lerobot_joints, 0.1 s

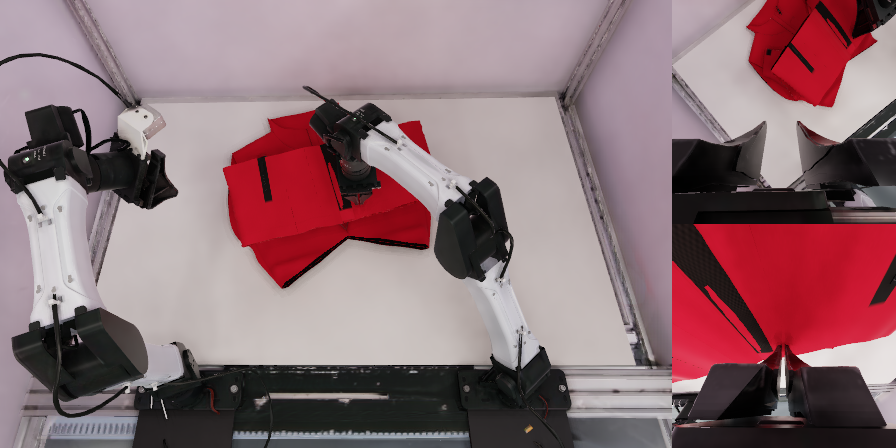R joints 40 131 126 -74 14 34, 370 -24 118, 30 -5 -95, 7 -99 8, 0. L joints 20 78 84 -67 40 47, 305 326 272, 59 -48 -65, -62 -78 2, 42. Camera -170 -1 954, 49 3 -87, 0 -100 -3
{"right_j1.pos": 39.6, "right_j2.pos": 131.2, "right_j3.pos": 126.3, "right_j4.pos": -73.7, "right_j5.pos": 13.8, "right_j6.pos": 34.3, "right_grip.pos": 0, "left_j1.pos": 20.0, "left_j2.pos": 78.1, "left_j3.pos": 84.4, "left_j4.pos": -66.6, "left_j5.pos": 40.3, "left_j6.pos": 47.4, "left_grip.pos": 52}

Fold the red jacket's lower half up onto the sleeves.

{"right_j1.pos": 41.7, "right_j2.pos": 133.5, "right_j3.pos": 130.7, "right_j4.pos": -76.8, "right_j5.pos": 9.8, "right_j6.pos": 39.7, "right_grip.pos": 0, "left_j1.pos": 20.0, "left_j2.pos": 78.1, "left_j3.pos": 84.4, "left_j4.pos": -66.6, "left_j5.pos": 40.3, "left_j6.pos": 47.4, "left_grip.pos": 51}
